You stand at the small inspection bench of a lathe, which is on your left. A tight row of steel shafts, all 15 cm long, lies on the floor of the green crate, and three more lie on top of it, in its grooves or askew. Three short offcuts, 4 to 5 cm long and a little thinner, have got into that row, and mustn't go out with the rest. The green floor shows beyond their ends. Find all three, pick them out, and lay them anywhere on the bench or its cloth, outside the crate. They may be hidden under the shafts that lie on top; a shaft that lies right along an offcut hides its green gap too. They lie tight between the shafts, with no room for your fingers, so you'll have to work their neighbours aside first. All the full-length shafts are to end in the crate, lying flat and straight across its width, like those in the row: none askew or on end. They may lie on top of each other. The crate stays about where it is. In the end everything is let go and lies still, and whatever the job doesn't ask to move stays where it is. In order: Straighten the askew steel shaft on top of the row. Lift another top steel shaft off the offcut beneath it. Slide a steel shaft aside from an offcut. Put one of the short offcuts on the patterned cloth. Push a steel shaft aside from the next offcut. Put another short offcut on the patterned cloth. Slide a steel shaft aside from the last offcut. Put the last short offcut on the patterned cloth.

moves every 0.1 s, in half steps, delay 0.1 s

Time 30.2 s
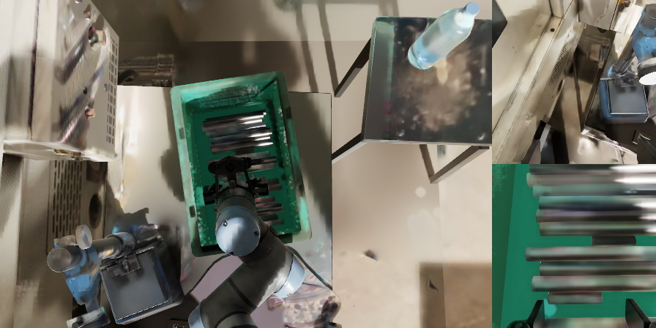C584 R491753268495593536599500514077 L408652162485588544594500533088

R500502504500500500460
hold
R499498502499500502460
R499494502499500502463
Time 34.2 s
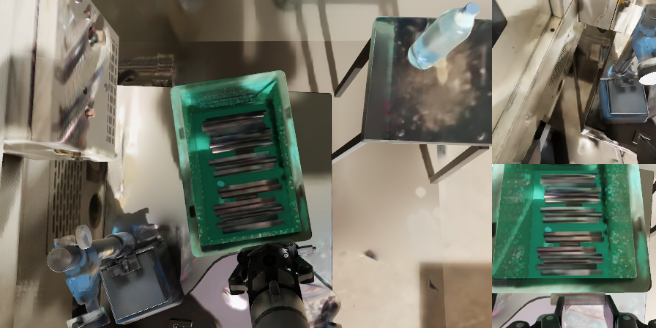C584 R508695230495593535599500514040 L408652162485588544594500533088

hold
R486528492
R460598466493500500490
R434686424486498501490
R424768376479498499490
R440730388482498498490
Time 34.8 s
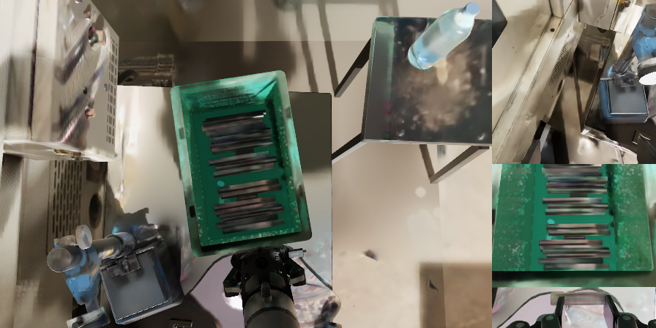C584 R504705226495594533599500515040 L408652162485588544594500533088

R459748360479500496490
R480678394485500498490
R497676383483500497490
R506644398488500497490
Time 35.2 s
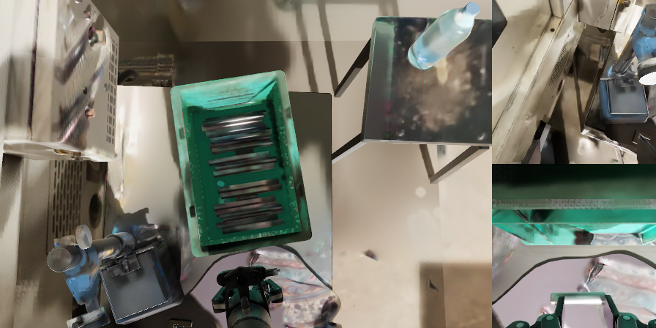C584 R498732213495597526599501515040 L408652162485588544594500533088

R509604424490500496490
R508566449494500499490
R505536473
R501518487
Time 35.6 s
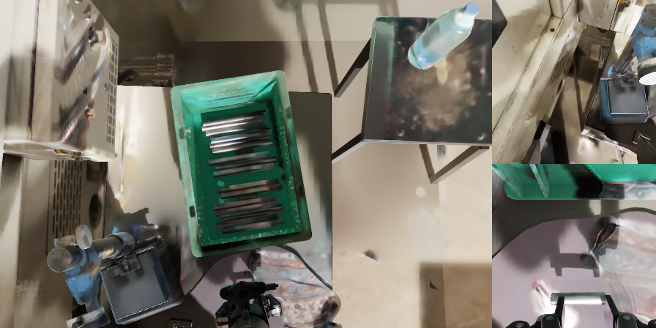C584 R498748201497598521599500515040 L408652162485588544594500533088

R500508493
R499504497
hold
hold
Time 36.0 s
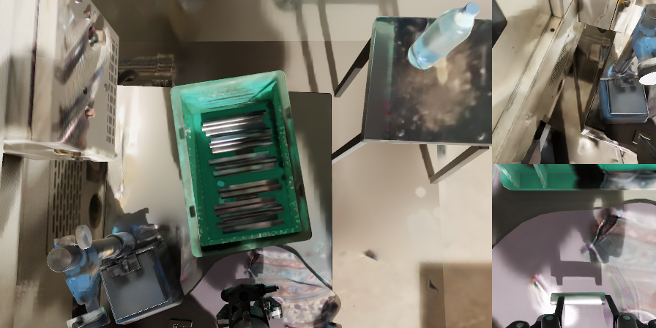C584 R499749200497598520599500515040 L408652162485588544594500533088

hold
R499506502
R499512502
R500516500
R502518501
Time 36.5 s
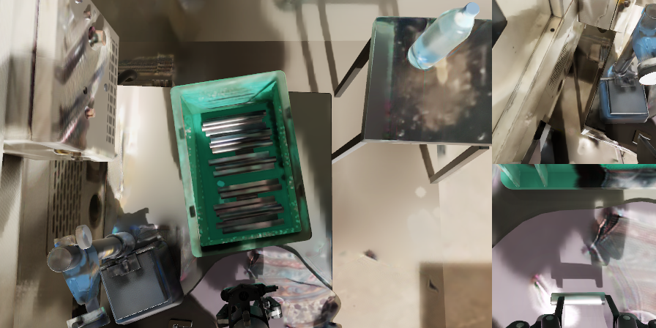C584 R498750200497598520599500515040 L408652162485588544594500533088

R502518501
R502518501
R502512501
R502508501
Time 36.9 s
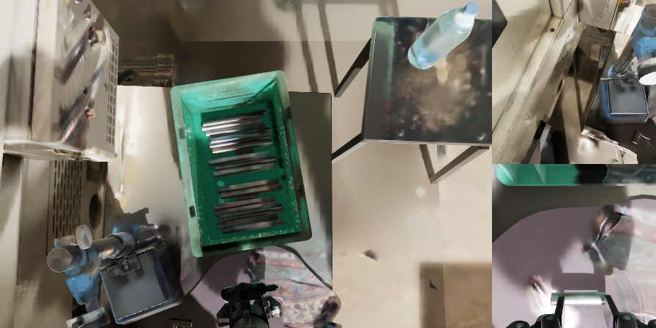C584 R498752200497598520599500515040 L408652162485588544594500533088

R500504500500500500528
R500502500500500500528
R500494500500500500528
R500488500500500500528
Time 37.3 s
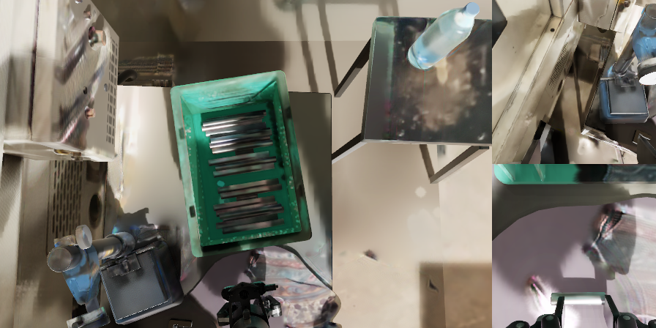C584 R498753200497598520599500515040 L408652162485588544594500533088

R500480500500500500525
R499472502500500500509
R499470502
R499472502
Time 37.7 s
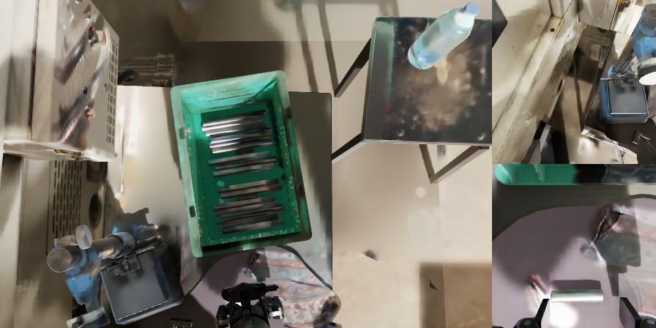C584 R499752200497598520599500515068 L408652162485588544594500533088

R499478502
R499484502
R497490501
R497494501
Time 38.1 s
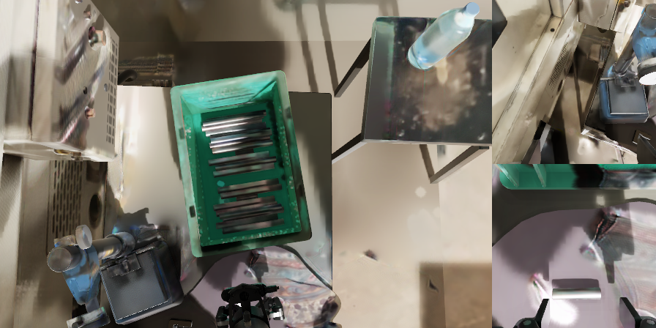C584 R499749200497598520599500515068 L408652162485588544594500533088

R497494501
R497496501
hold
hold
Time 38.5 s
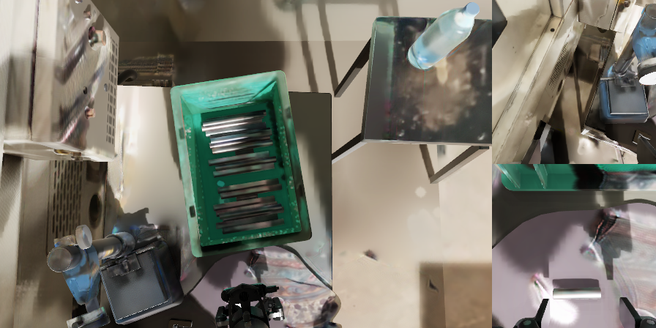C584 R499749200497598520599500515068 L408652162485588544594500533088

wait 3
R495488511
R484454537504500500500
R475400576508500502500
R471334616514500504500
R479274645518500504500
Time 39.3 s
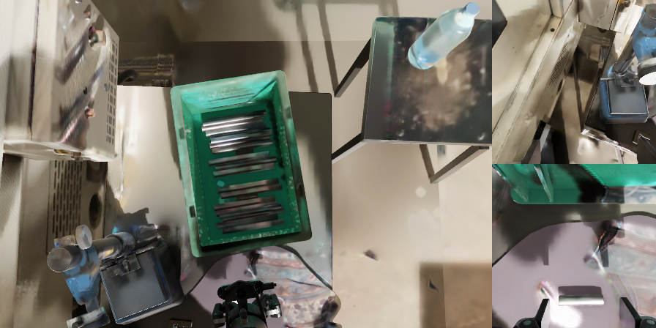C584 R496743204496598521599500515068 L408652162485588544594500533088

R490306620515500502500
R511278624516500500500
R532266616516502500500
R530312589513502501500
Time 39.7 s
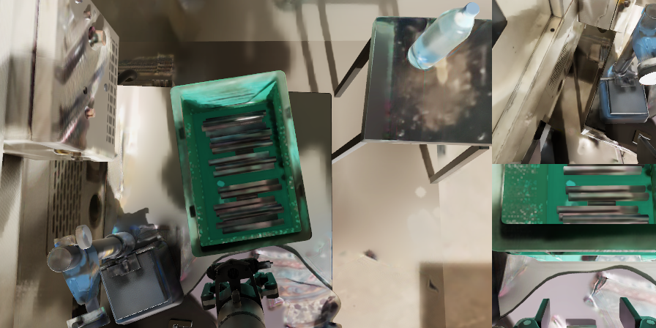C584 R494719219495596528599501515068 L408652162485588544594500533088

R542316577512502500500
R540354557510500499500
R533396539507500500500
R522434525
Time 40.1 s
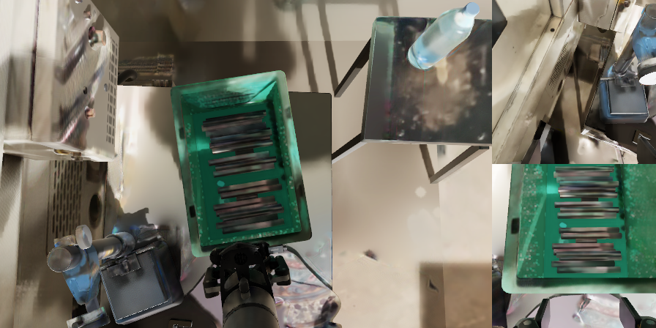C584 R498698229495594532599500515068 L408652162485588544594500533088

R513464513
R507482507
R505492503
R503496502
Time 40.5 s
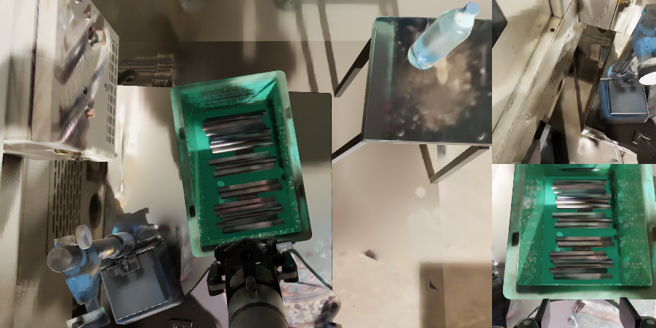C584 R500690231495594534599500515068 L408652162485588544594500533088

hold
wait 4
R496508502497500498500
R490522513489500495500
R483546527478498489500
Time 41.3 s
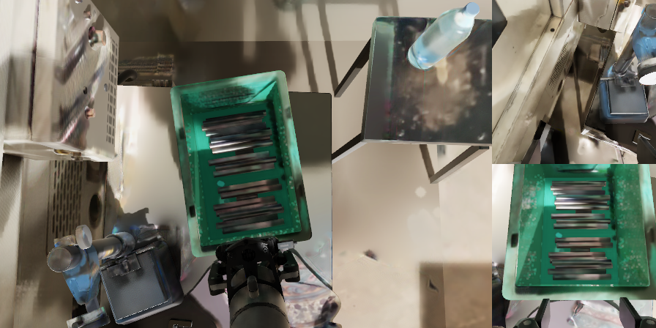C584 R501690232495594535599500515068 L408652162485588544594500533088

R475576545464496485500
R471608562450496481500
R472640577439496481500
R477668587429498482500
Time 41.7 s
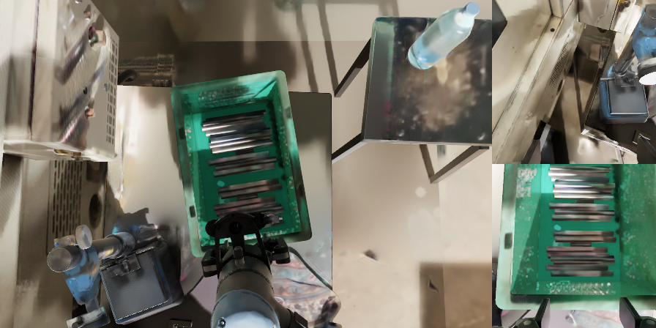C584 R498698237500598522599496516068 L408652162485588544594500533088

R487690590422502485500
R497704589422504490500
R506706581423506495500
R514694572430508499500
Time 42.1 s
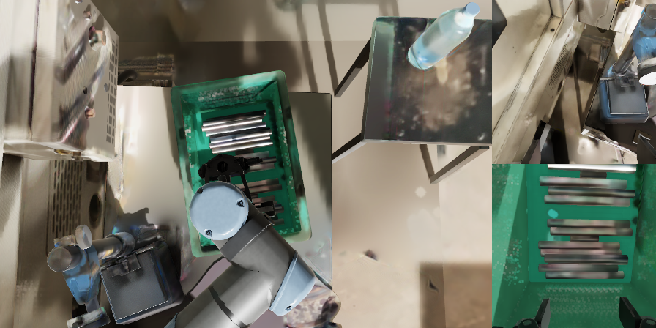C584 R496719247507599491598495518068 L408652162485588544594500533088

R517670557441508501500
R517630541456508503500
R513586524471506501500
R508552514483504501500
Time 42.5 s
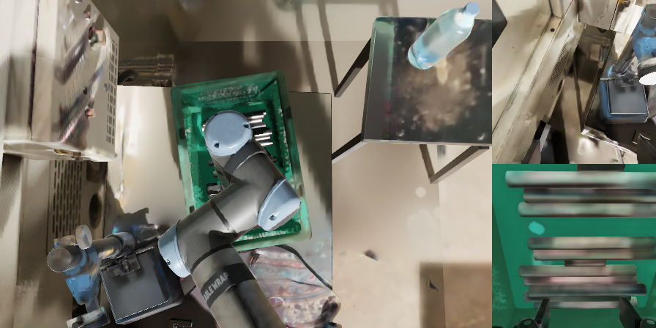C584 R497738254507595468599498516068 L408652162485588544594500533088

R503528507490502501500
R501514503
R500508500
R500504500
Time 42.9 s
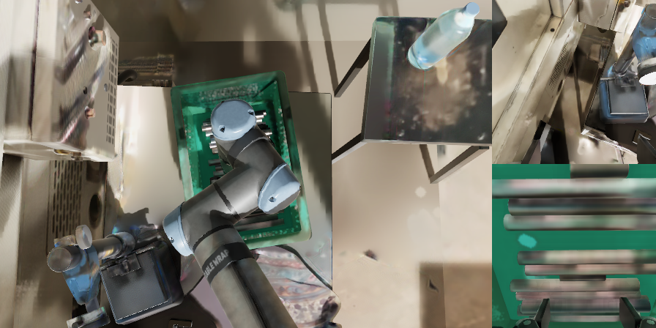C584 R498744256506592462599500514068 L408652162485588544594500533088

hold
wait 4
R499510497
R499518497
R499528497
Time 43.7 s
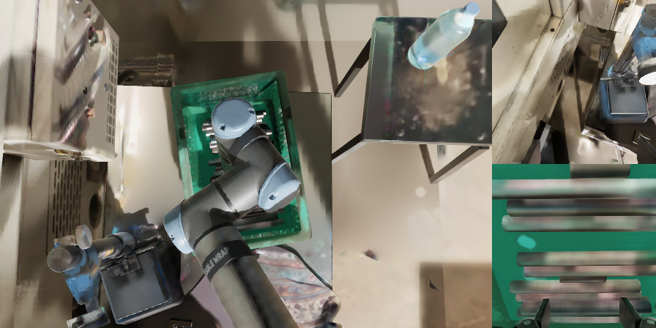C584 R498745256505592461599500514068 L408652162485588544594500533088

R500534496
R500538496
R500538496501498498500
R499534497
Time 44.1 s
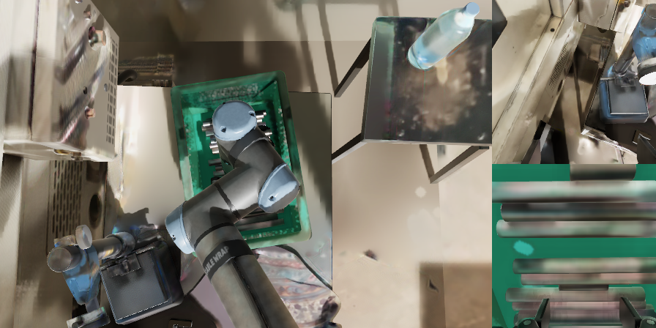C584 R498748256505592461599500514068 L408652162485588544594500533088

R499528497
R500520500
R500514500
R500508507
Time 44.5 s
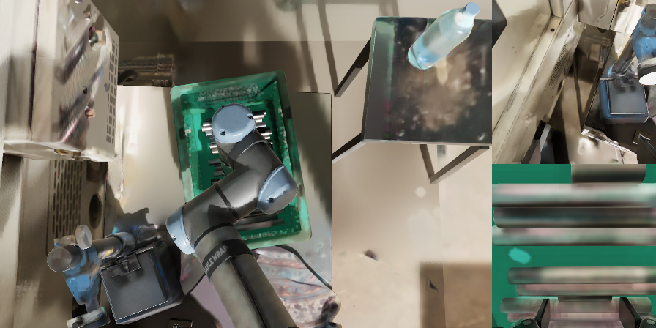C584 R498751256506592461599500515068 L408652162485588544594500533088

R499504513
R496502521
R498500527
R498502522
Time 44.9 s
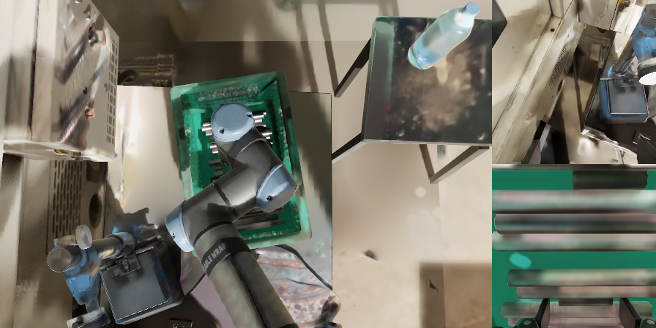C584 R498752257506592461599500515068 L408652162485588544594500533088

R500502516
R500502507
R503506499
R503510495
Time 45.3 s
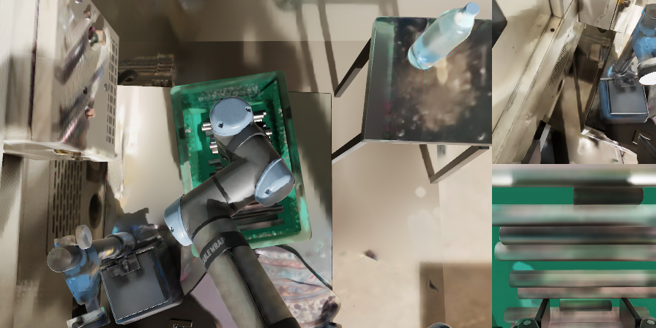C584 R497751259506592461599500515068 L408652162485588544594500533088

R504510493500500500460
R504512493500500500460
R503510495500500500460
R502510497
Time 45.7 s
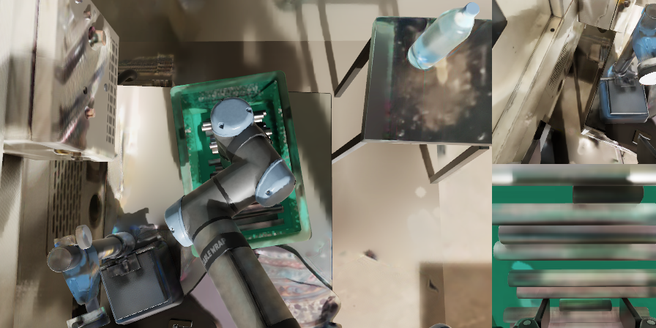C584 R498752259506592461599500515063 L408652162485588544594500533088

R501506498500500500460
R499502497500500500473
R504486498498500499486
R503476499498500499487
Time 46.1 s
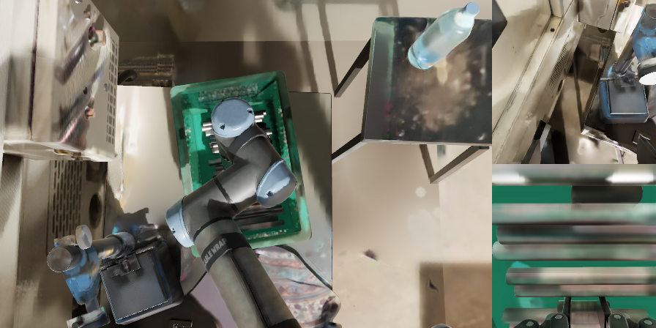C584 R498752259506592462599500515028 L408652162485588544594500533088

R503468499498500499493
R502462501
R501462503
R501468503
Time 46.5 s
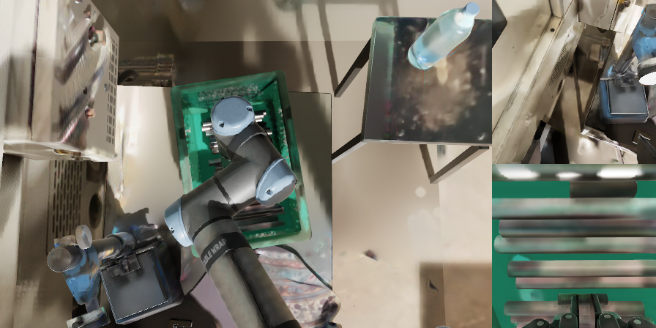C584 R498749259506592461599500515015 L408652162485588544594500533088

R501476503
R499484502
R500490500
R500492500
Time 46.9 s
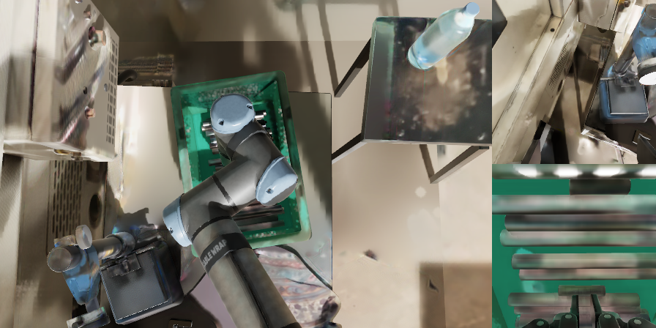C584 R498747259506592461599500515015 L408652162485588544594500533088

R500494500
hold
hold
hold
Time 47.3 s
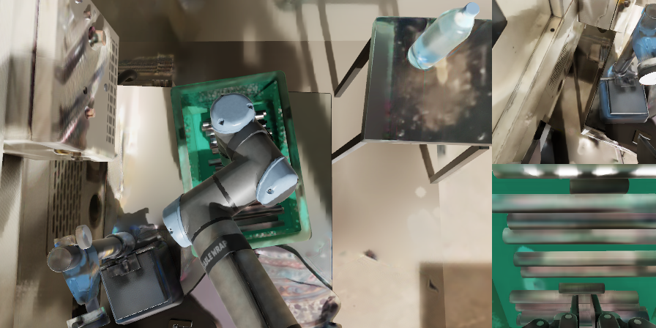C584 R498745259506592461599500515015 L408652162485588544594500533088

hold
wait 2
R500508500515500502540
R500514500530500504540
R499518502545500507540
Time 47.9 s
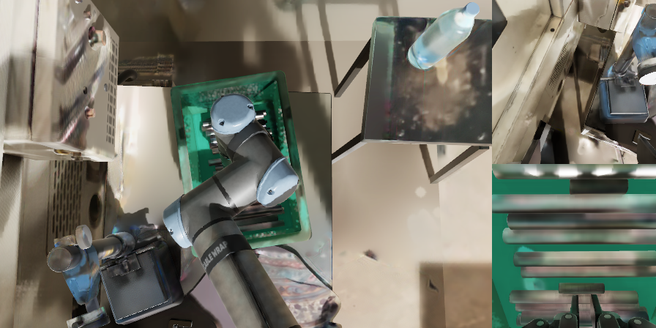C584 R498746259506593463599500515015 L408652162485588544594500533088

R497518501554500507540
R497518501560500509540
R497518501562500510527
R497522501547500508513
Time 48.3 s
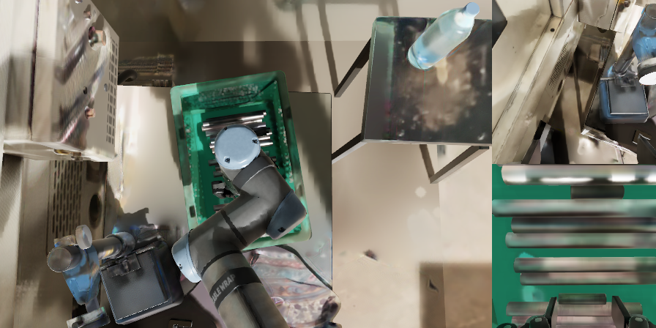C584 R498748259503598479599500515055 L408652162485588544594500533088

R498524499532500505513
R500522500517500503507
R500522500508500502500
R500520500
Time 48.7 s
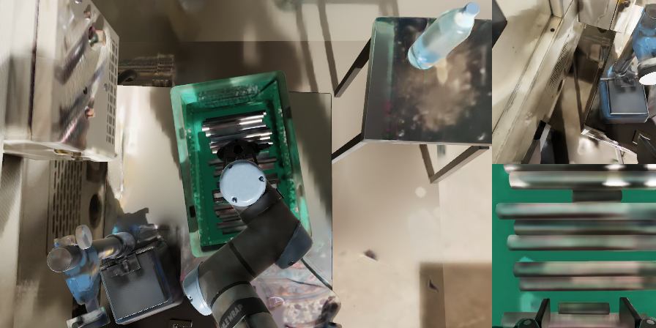C584 R498750259501600498599500515067 L408652162485588544594500533088

R500518500
R501518498
R501514498500500500460
R501512498500500500460
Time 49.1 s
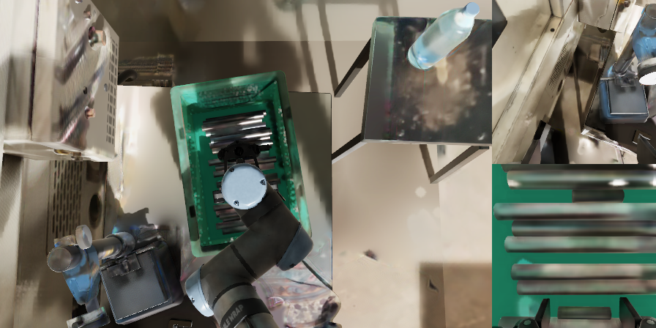C584 R498752259500600500599500515068 L408652162485588544594500533088

R501508498500500500460
R501506498
R501504498500500500460
R501500498500500500473
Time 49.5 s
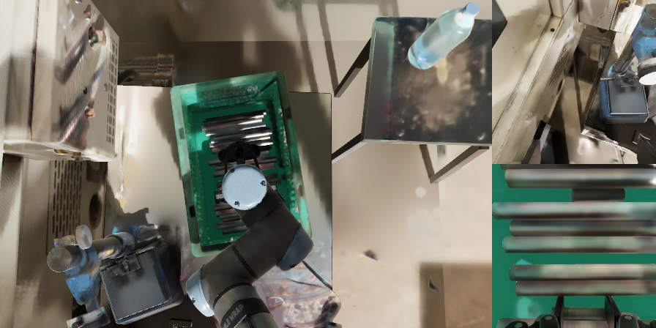C584 R498753259500600500599500515041 L408652162485588544594500533088

R501490498500500500474
R501480498498500499474
R501472498498500499474
R498464499
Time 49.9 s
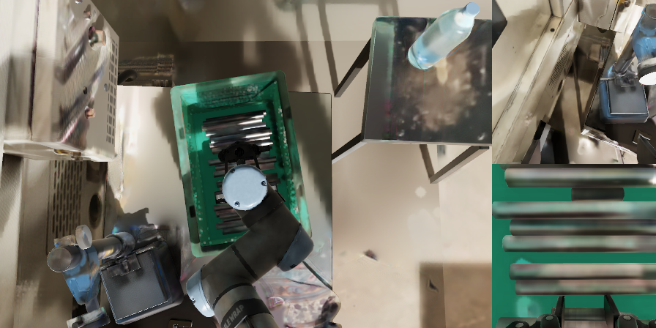C584 R498753259500600500599500515040 L408652162485588544594500533088

R497464501
R496468502
R497476501
R497484501
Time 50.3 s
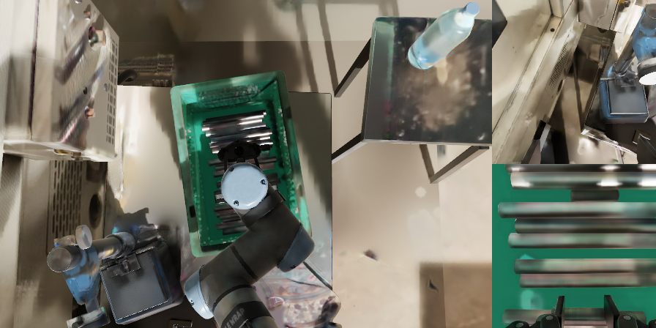C584 R498749259500600499599500515040 L408652162485588544594500533088

R497490501
R497492501
R497494501
R497496501
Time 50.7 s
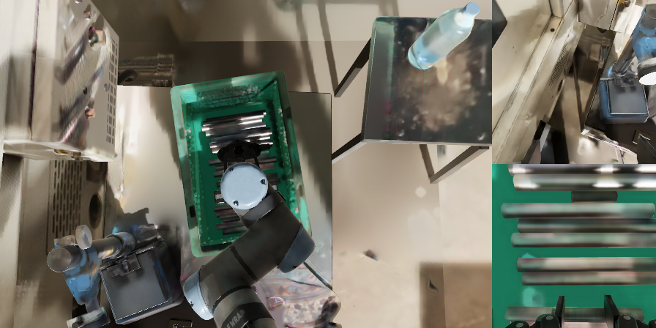C584 R498748259500600499599500515040 L408652162485588544594500533088

R499498502
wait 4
R498486496503500499490
R492446483508500498490
R485388460517500499490
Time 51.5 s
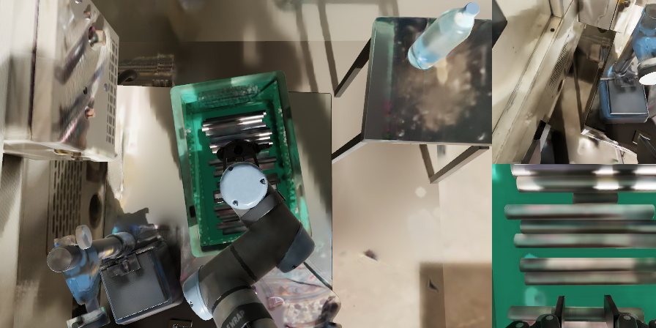C584 R498747259500600499599500515040 L408652162485588544594500533088

R482330433524500499490
R486282405532500501490
R496256385536500503490
R500308404528500503490
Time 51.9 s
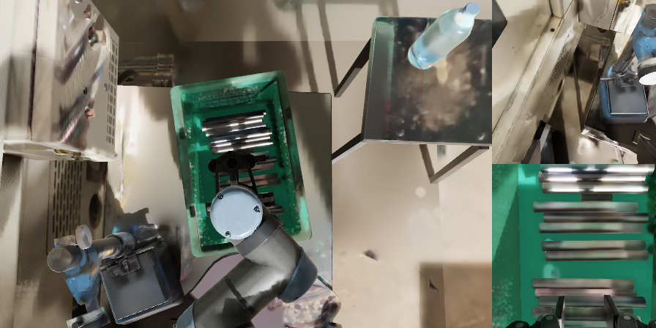C584 R495728253500600509599499515040 L408652162485588544594500533088

R513314398530500504490
R522332399529500506490
R528346400528500508490
R528378416524500507490
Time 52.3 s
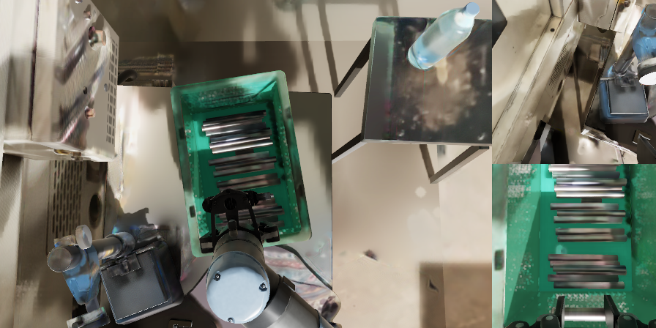C584 R496704240498598522599499515040 L408652162485588544594500533088

R521420443516500505490
R516454466510500504490
R509478482
R505492491
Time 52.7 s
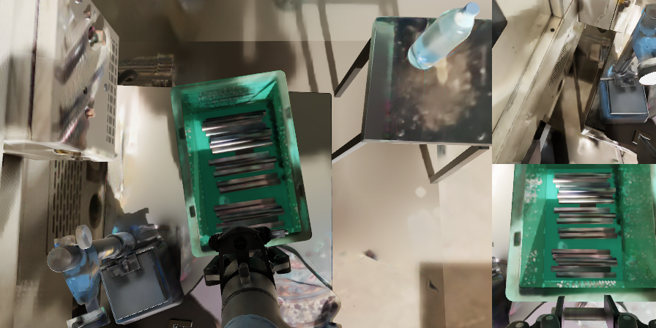C584 R498692233495596529599500515040 L408652162485588544594500533088

R503498495
R502502497
hold
hold
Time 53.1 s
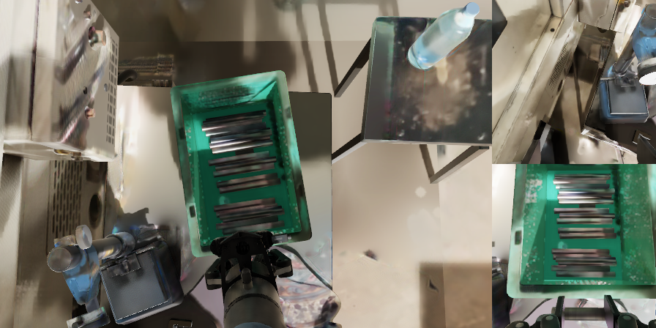C584 R499691232495595530599501515040 L408652162485588544594500533088

R495520492
R477570472496500500490
R460638438493500500490
R452708395489500498490
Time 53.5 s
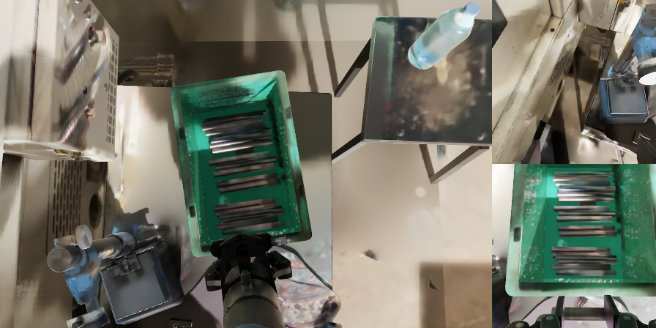C584 R499692231495595530599500515040 L408652162485588544594500533088

R459684407491500499490
R471716375489500498490
R494730353489500498490
R501684379491500499490
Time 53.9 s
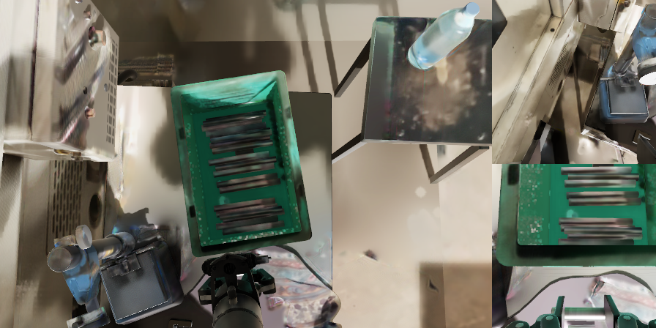C584 R493714220496596527599500515040 L408652162485588544594500533088

R522686368489500498490
R537662375492500498490
R539634395492500498490
R531594423
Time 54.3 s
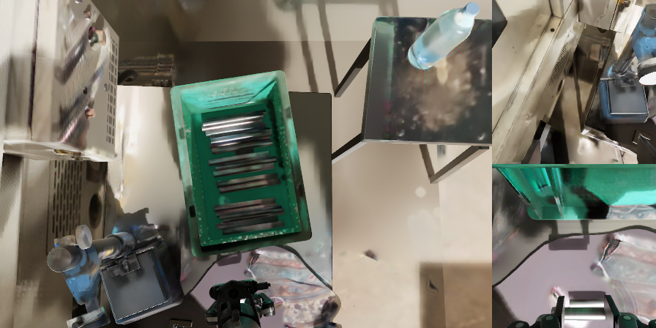C584 R494738204496597523599500515040 L408652162485588544594500533088

R522556453
R511530474
R505514489
R500506496
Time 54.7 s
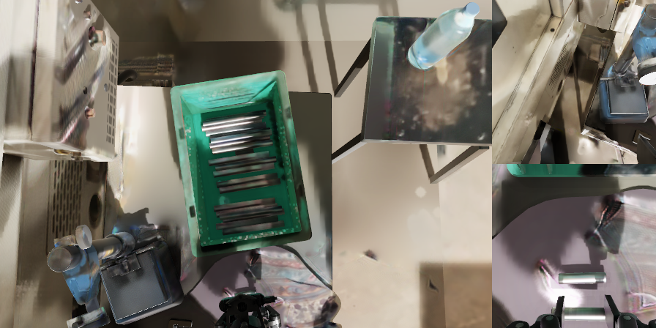C584 R498749195497598521599500515040 L408652162485588544594500533088

hold
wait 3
R500506500
R499512502
R499516502
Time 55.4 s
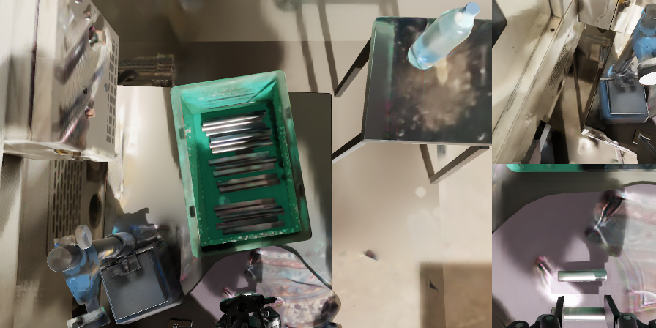C584 R498750195497598520599500515040 L408652162485588544594500533088

R500518500
R502520501
R503518499
R503514499
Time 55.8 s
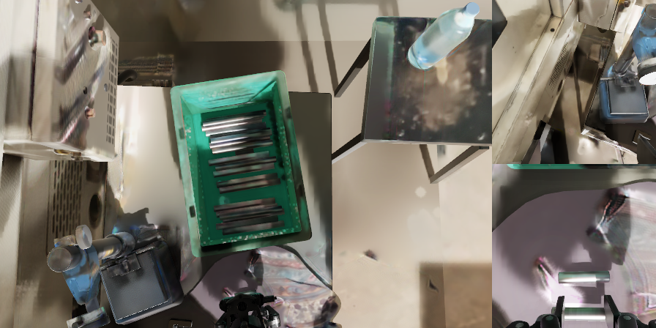C584 R498752195497598520599500515040 L408652162485588544594500533088

R503508499
R502504501500500500527
R502502501500500500527
R500496500500500500527
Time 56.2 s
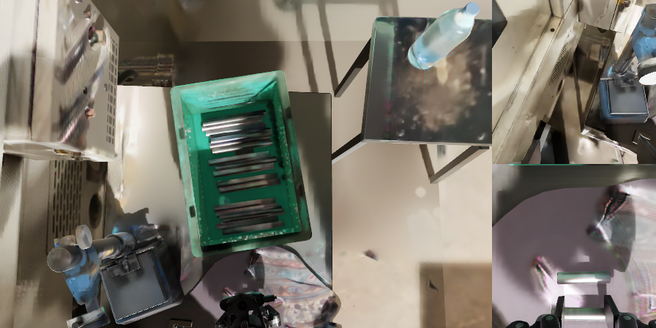C584 R498753195497598520599500515040 L408652162485588544594500533088

R500488500500500500527
R500480500500500500525
R500472500500500500509
R497470501
